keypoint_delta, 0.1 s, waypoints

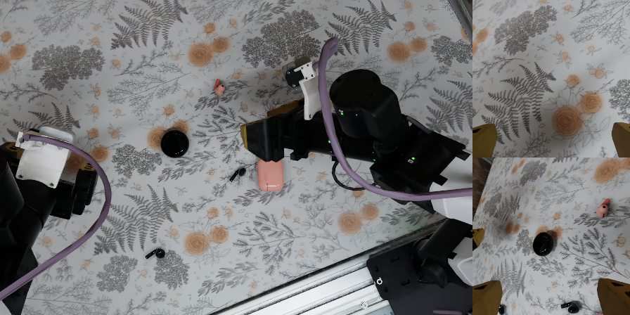R 42 637 181, -79 54 28, 60 63 49, 68. L -268 666 133, 0 70 71, 94 24 -23, 82. Camera 762, 1 98 20, 100 -1 0

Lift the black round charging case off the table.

R481481489494472477460481461 L528495519520511461542519498
